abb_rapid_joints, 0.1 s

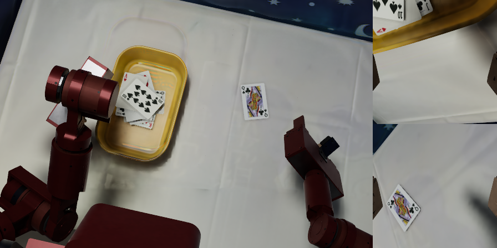R joints 102 -111 -81 -114 -6 65 23, 412 -244 105, 73 5 -68, -44 -74 -52, 74. L joints 40 116 96 93 -155 123 108, 373 217 142, 17 3 -98, -92 36 -15, 74. Camera 129 -41 1208, 22 5 -97, 22 -98 0
T_ROB_R: MoveAbsJ [101.6,-111.0,-80.9,-114.1,-5.5,65.3,23.3], vmax, fine, tool0;
T_ROB_R: g_MoveTo 73.8;
T_ROB_L: MoveAbsJ [40.2,115.6,95.7,92.9,-154.7,123.3,107.7], vmax, fine, tool0;
T_ROB_L: g_MoveTo 74.0;

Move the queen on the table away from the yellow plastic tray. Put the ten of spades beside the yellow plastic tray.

T_ROB_R: MoveAbsJ [114.0,-110.2,-86.3,-106.9,-13.3,78.5,17.0], vmax, fine, tool0;
T_ROB_R: g_MoveTo 73.9;
T_ROB_L: MoveAbsJ [38.5,115.8,102.8,84.4,-160.0,117.8,102.2], vmax, fine, tool0;
